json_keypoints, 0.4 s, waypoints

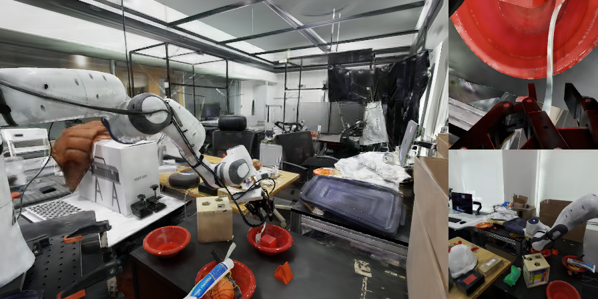R 810 39 68, 31 -26 -91, -38 85 -37, 36. Camera 173 -567 551, 56 81 -20, 82 -57 -1
{"arm": {"points": [772.3, 69.9, 177.4, 820.4, 15.1, 78.1, 798.9, 62.6, 57.3]}}

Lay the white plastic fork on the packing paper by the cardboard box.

{"arm": {"points": [772.8, 70.6, 178.2, 814.0, 31.0, 72.2, 806.2, 48.2, 64.7]}}
